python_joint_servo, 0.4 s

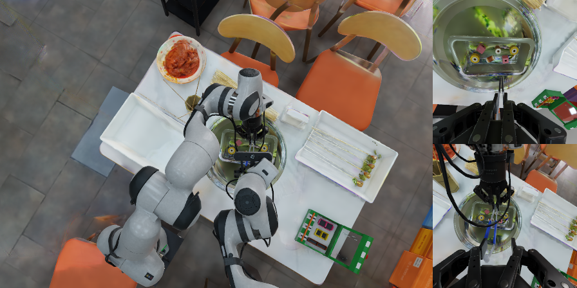R joints 2 -6 36 -124 -13 136 15, 488 62 320, 37 1 -93, 48 -86 18, 52. L joints -6 35 1 -84 -25 94 -22, 589 119 178, -41 -38 -83, 45 -87 18, 14. Camera 352 144 1475, 12 8 -99, 52 -85 0
right.servo_j([0.043, -0.106, 0.621, -2.173, -0.222, 2.367, 0.262])
right.gripper.move(0.052)
left.servo_j([-0.101, 0.617, 0.017, -1.460, -0.436, 1.633, -0.378])
left.gripper.move(0.014)

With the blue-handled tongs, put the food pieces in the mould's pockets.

right.servo_j([0.044, 0.064, 0.623, -2.131, -0.330, 2.462, 0.326])
left.servo_j([-0.100, 0.653, 0.027, -1.398, -0.440, 1.600, -0.458])
left.gripper.move(0.011)
